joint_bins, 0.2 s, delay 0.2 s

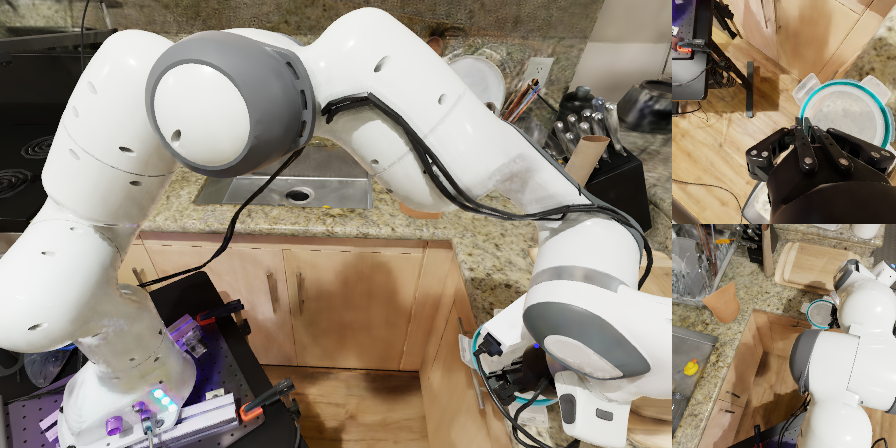R joints -29 38 -18 -95 31 110 28, 473 -370 177, 1 42 -91, 100 -2 0, 11. Camera 83 -461 764, 45 63 -64, 82 -58 0

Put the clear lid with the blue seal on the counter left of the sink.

132 117 127 122 125 124 132 0
